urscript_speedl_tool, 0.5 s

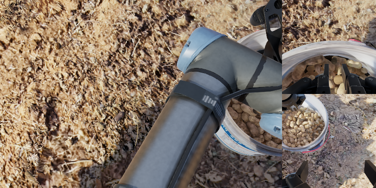R 395 500 6, 1 88 47, 100 -2 0, 88. L 219 738 275, -13 95 28, 90 0 43, 22. Camera 953, -4 97 26, 100 4 0

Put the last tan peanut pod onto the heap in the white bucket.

speedl(in_tool([0.000, 0.000, 0.000, 0.00, 0.00, 0.00]), a=5) # right
rq_move(0) # right
speedl(in_tool([0.001, 0.000, 0.009, 0.00, 0.00, 0.00]), a=5) # left
rq_move(192) # left
